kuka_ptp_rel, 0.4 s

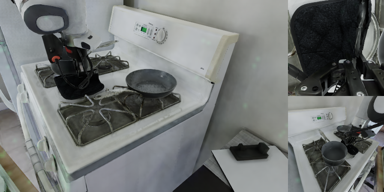R joints -40 -9 58 -150 41 152 6, 443 154 64, 12 24 -96, 37 89 27, 16. Camera 68 -461 420, 68 50 -55, 62 -78 6

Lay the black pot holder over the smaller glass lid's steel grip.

PTP_REL {A1 1.86, A2 -2.46, A3 -0.69, A4 -1.61, A5 3.50, A6 -0.47, A7 -1.82}
GRIP(0.0)
